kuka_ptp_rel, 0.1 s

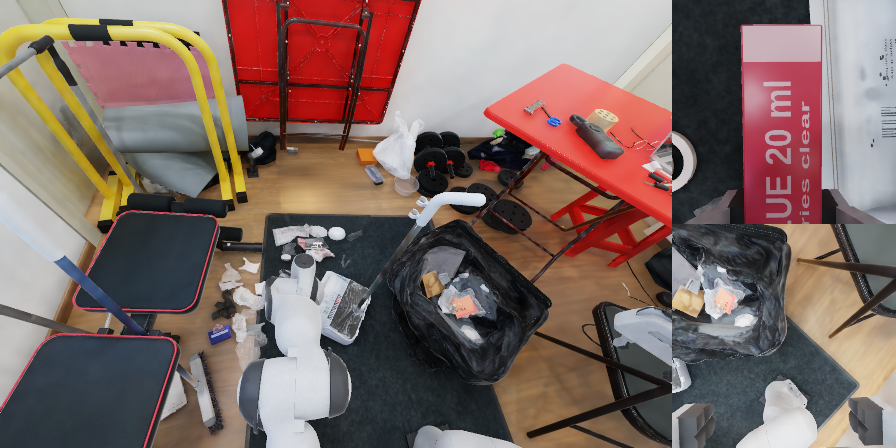R joints -21 -39 -16 -97 -11 60 56, 152 -472 694, 0 0 -100, -76 -64 0, 78. L joints -6 30 -2 -114 4 141 72, 596 169 105, -4 3 -100, -62 -78 0, 29. Camera 177 237 1203, 56 -21 -80, -17 -98 13

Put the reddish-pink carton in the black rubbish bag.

L: PTP_REL {A1 -0.17, A2 -0.38, A3 0.09, A4 -0.38, A5 0.03, A6 -0.07, A7 -0.46}
L: GRIP(31.6)
